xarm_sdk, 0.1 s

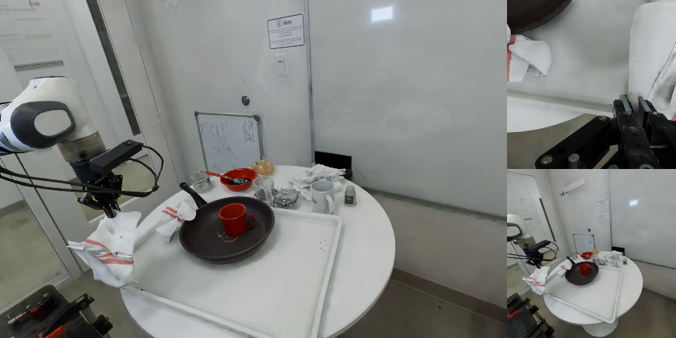R 363 153 231, 1 -3 -100, -94 -33 0, 10. Camera 128 -524 584, 70 56 -43, 56 -81 -15
arm.set_servo_cartesian([362.8, 153.4, 230.6, 179.8, -1.5, -70.5])
arm.set_gripper_position(94)

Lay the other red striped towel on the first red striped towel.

arm.set_servo_cartesian([409.8, 182.9, 211.9, 179.9, 0.0, -69.8])
arm.set_gripper_position(0)
